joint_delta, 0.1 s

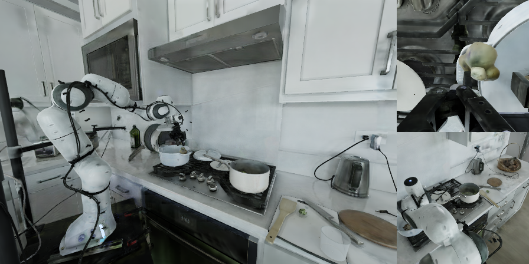R joints 16 -22 -4 -135 -9 130 -6, 503 86 206, 31 -2 -95, -36 92 -14, 47. Camera 61 -819 459, 54 83 -16, 84 -55 -1

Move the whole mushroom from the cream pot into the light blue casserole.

R497505501479485537503501
